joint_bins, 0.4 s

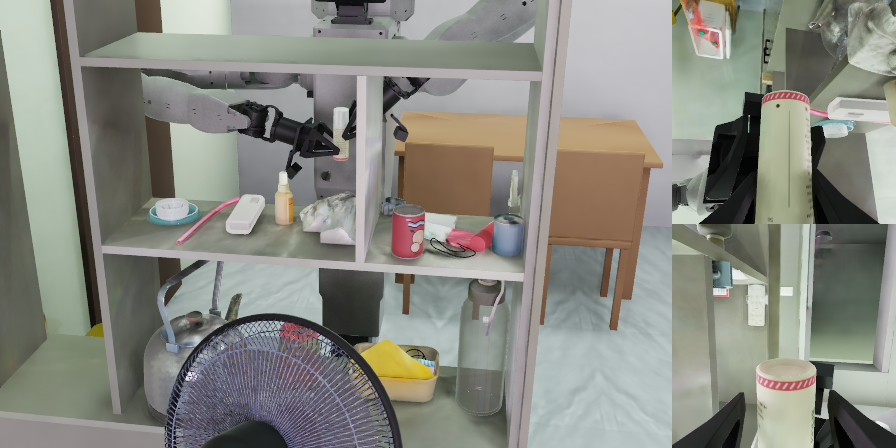R joints -75 -71 87 140 106 10 -14, 349 2 511, 12 96 -25, -99 12 -2, 52. L joints -21 133 29 -141 -72 -13 -13, 347 22 548, 15 -71 -69, 98 21 0, 34. Camera 2165 284 1066, -92 -14 -37, -16 99 0

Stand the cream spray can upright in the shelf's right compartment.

128 129 128 128 128 128 129 62 128 128 128 128 128 128 128 62
